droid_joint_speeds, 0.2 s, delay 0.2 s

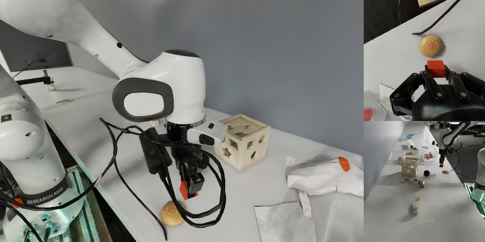R joints 4 -14 -49 -148 -16 139 -16, 316 -297 79, 1 -1 -100, 25 97 -1, 40. Camera 109 -574 460, 51 73 -46, 81 -59 -4

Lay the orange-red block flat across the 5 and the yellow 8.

[0.01, -0.19, 0.31, -0.19, -0.06, -0.04, 0.32, 1.00]
